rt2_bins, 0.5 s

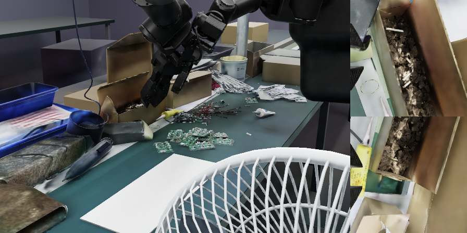R 466 -71 101, 46 -4 -89, 20 -97 14, 26. L 453 121 101, 46 -2 -89, -31 -94 -14, 26. Camera -206 1145 460, 46 -83 -32, -87 -49 0

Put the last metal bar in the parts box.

0 103 98 123 130 143 125 192 90 111 123 128 144 128 192
